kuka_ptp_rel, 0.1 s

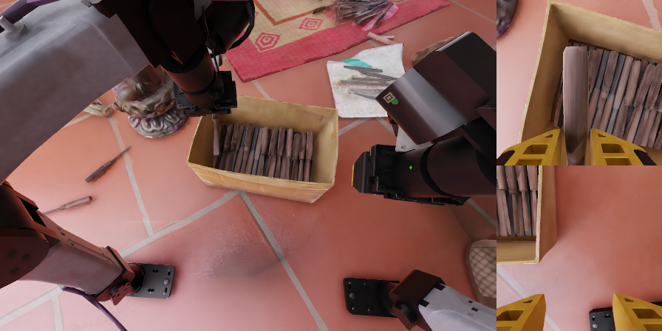R joints 38 71 81 -88 12 42, 191 -195 240, 29 -4 -96, -10 -99 1, 42. L joints -38 104 110 -80 -14 -42, 332 99 241, 37 2 -93, 12 -99 2, 17. Camera 57 1 559, 42 6 -90, 6 -100 -4

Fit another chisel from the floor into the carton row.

R: GRIP(43.4)
L: PTP_REL {A1 -1.14, A2 2.24, A3 2.36, A4 0.27, A5 -0.16, A6 0.37}
L: GRIP(0.0)
